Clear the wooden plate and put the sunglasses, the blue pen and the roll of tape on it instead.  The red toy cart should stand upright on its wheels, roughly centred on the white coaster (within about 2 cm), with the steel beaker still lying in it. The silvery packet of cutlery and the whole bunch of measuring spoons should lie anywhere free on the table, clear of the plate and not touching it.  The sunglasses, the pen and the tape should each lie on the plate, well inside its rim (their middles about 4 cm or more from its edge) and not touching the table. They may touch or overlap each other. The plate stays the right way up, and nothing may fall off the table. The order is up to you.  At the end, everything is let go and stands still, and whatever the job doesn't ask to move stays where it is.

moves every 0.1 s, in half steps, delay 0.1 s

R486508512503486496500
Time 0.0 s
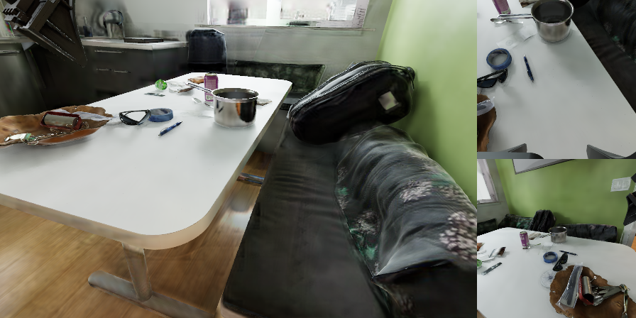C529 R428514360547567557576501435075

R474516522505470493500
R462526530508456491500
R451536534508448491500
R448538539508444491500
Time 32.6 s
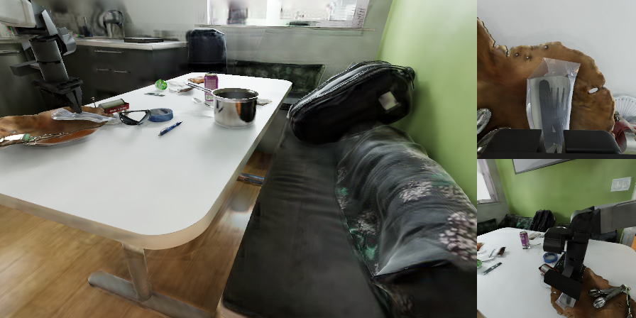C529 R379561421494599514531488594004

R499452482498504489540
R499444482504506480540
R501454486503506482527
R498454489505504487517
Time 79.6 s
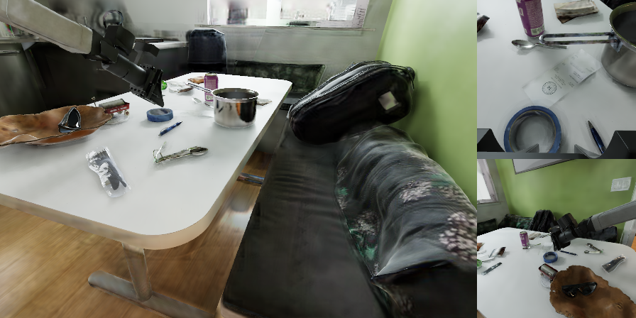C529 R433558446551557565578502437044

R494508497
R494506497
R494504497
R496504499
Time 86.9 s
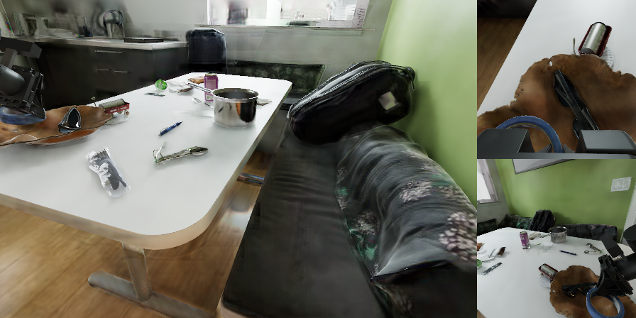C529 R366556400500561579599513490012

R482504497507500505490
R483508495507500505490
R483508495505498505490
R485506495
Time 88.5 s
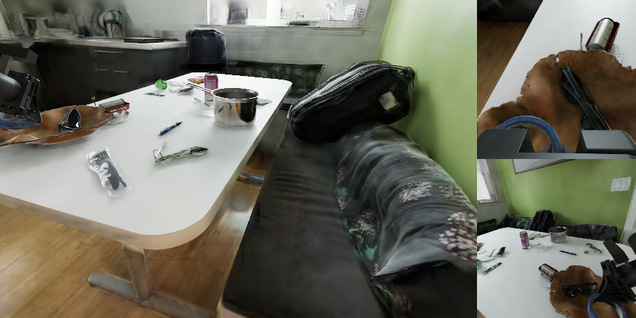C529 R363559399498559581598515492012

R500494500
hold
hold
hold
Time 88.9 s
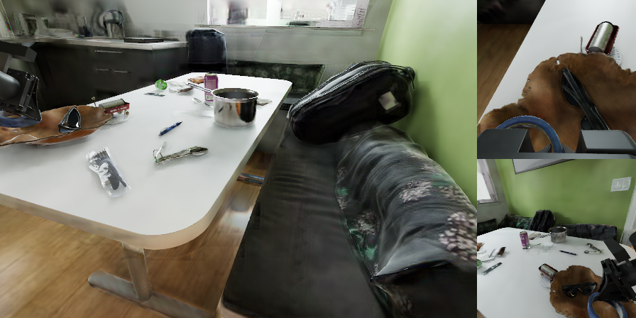C529 R363558400498558582598515492012

hold
R502514502500500498490
R501524504502500498490
R502534502
R504542499498502500490
R504538499496502499519
R504528501496500499519
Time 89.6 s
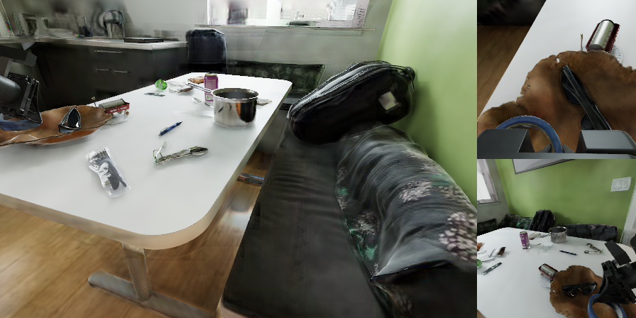C529 R363560399497557582598516492012

R503518505498500500519
R504518503
R504522499
R504522499494502499500
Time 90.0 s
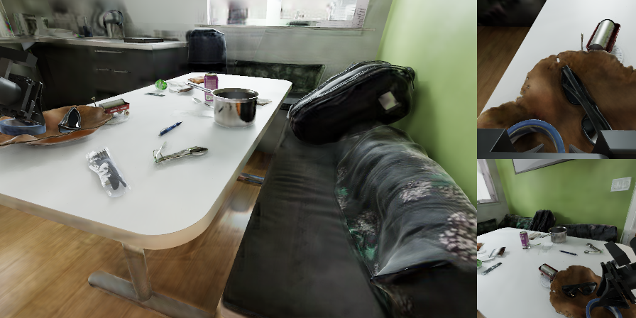C529 R363560400497556583598516493031

R508478479492502499500
R511430463491504496500
R538414470491506496510
R563412491493508495510
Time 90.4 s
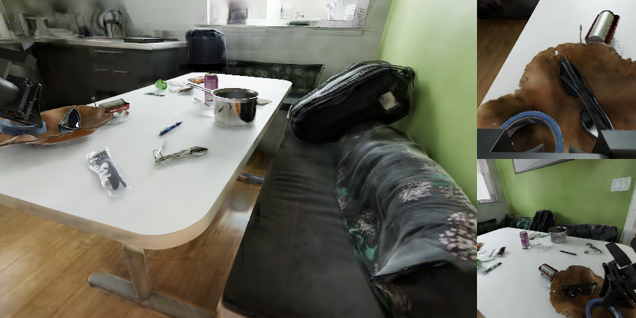C529 R363559396497559580599515492033

R580438507491510494505
R593478503483508495500
R587498500481504494500
R584504509483500495500
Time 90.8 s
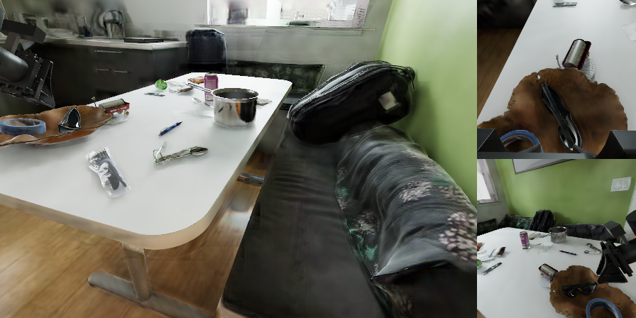C529 R376547399504559581598514485040

R558508507485498495500
R557508509487498495500
R563504514487498495500
R579500523487500495500
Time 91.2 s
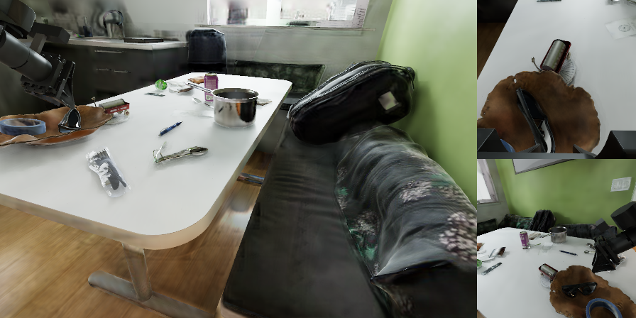C529 R387549402506564577598512482040

R566498516489502496500
R565500512489502496500
R563504512488500498500
R576506518486500497500
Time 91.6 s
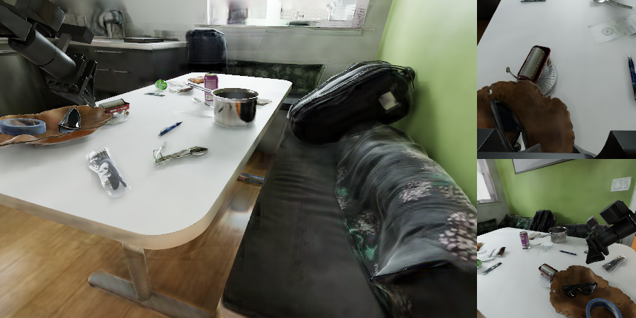C529 R398548406510566575597510479040

R565504510488500498500
R568504508489502496500
R565504510489500496500
R578504520488502498500
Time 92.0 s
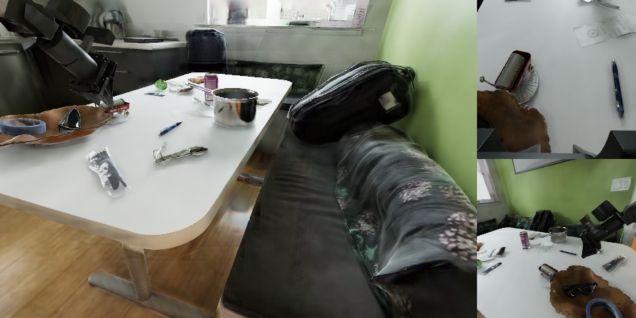C529 R409549409512569572597508476040

R563504512488502498500
R566506508488502498500
R566508506486502497500
R578510517486502497500
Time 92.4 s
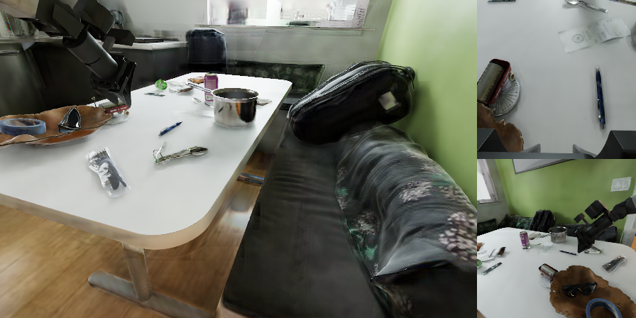C529 R420550414515570569596506474040

R564510508488502498500
R564514504488502498500
R564518504486502499500
R570518515486504499500
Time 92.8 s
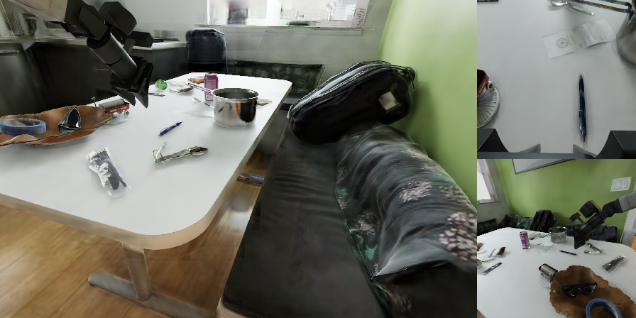C529 R431551418517573567596504471040

R562518507486504499500
R542528502488502500500
R527534499488500500500
R520536504490500500500
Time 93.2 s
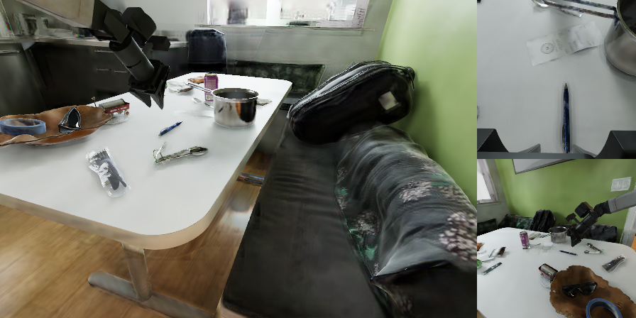C529 R439553421519574565595503469040

R519532506490500500500
R520526504492502499500
R520516504494502497500
R518514501494502497500
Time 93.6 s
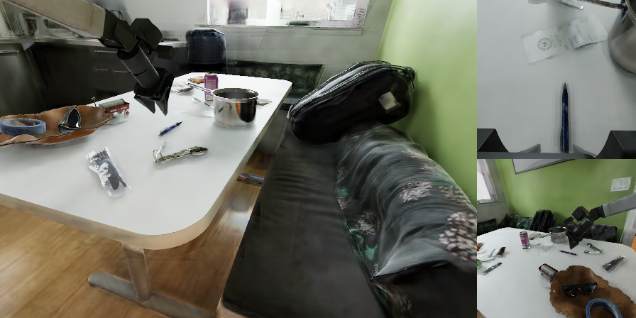C529 R441559424518576563595503470040

R520512502494502497500
R520514502494502497500
R518516499494502497500
R515514495492502499500
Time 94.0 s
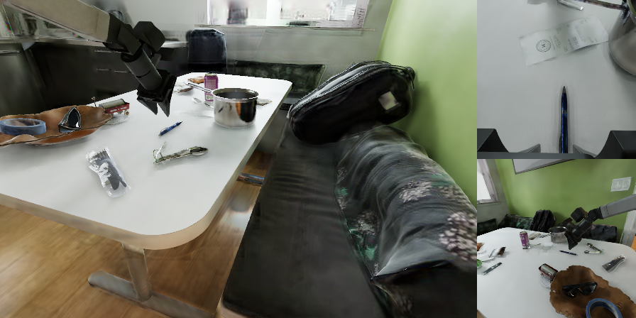C529 R442560425518575563595503470040

R516510493494502497500
R514504492494502497500
R514502490494502497500
R514502490494502497500
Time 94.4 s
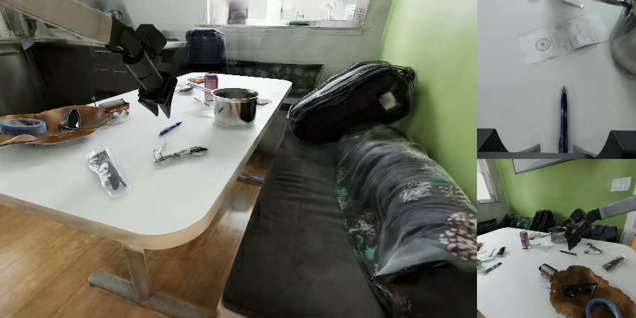C529 R442561426518576563595503470040

R512502490
R512502492
R510504492
R505504493
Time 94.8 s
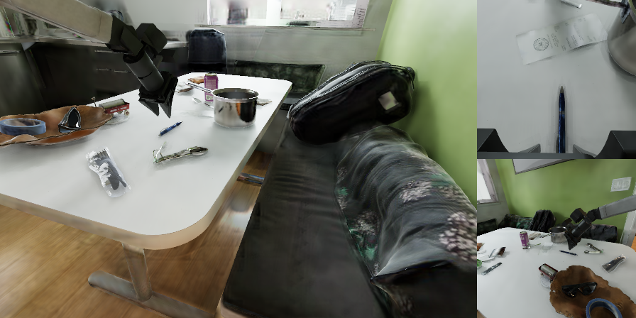C529 R443561425519576562595501469040

R503504496
hold
hold
hold
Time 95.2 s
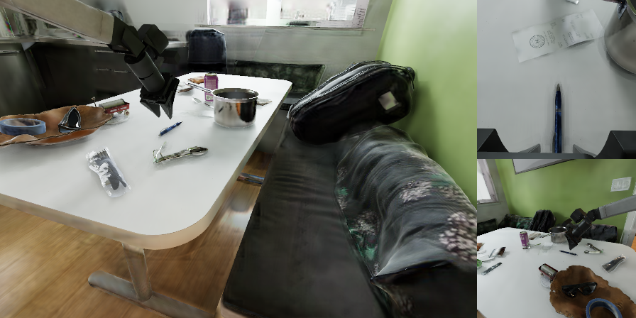C529 R444562424519577560595501469040

R497496504
R497496504
R497496504
R498496502
R498496502
R500498502
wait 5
R501502504
R502506509
R504508509
R506514509
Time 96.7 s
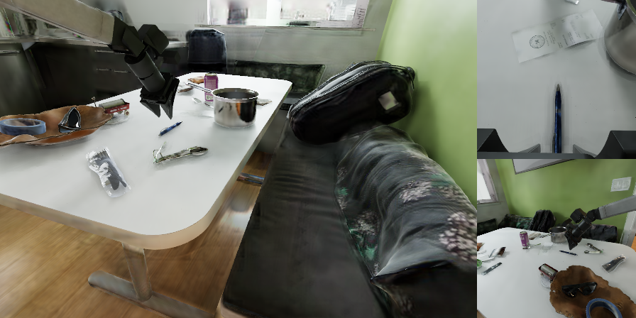C529 R444562425520577561595500469040

R505522507
R505522507
R504522509
R506520511
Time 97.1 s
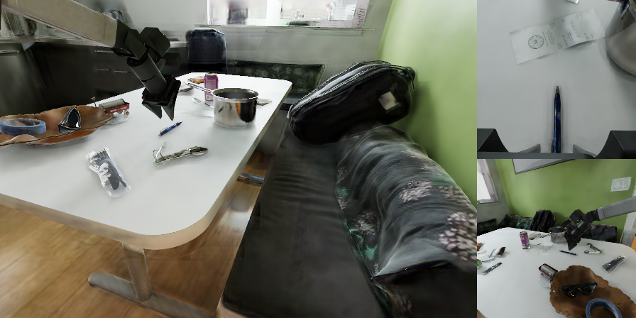C529 R445564426519577561595501469040

R504516509
R504518509
R504518509
R506518509
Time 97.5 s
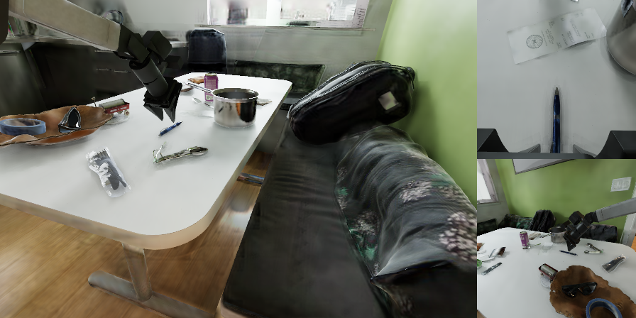C529 R445565427519577560595501469040

R504520509
R504520511
R504518511
R504518511
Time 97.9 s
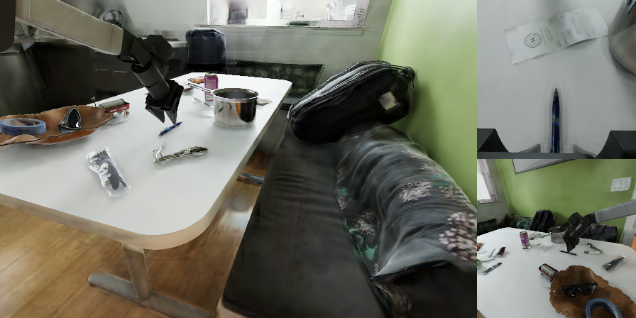C529 R446568428519578560595501469040

R504518511
R506516511
R506518513
R506518513
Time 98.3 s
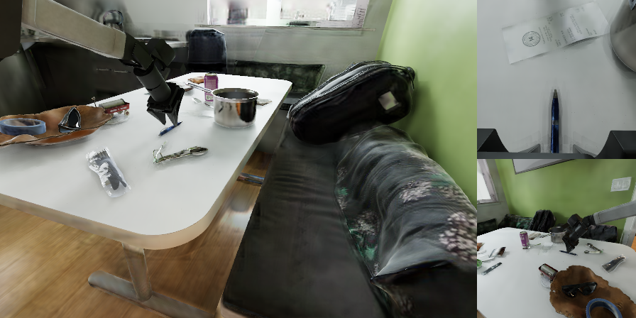C529 R446570429519578560595501469040

R504516513
R504518513
R504520513
R504518513
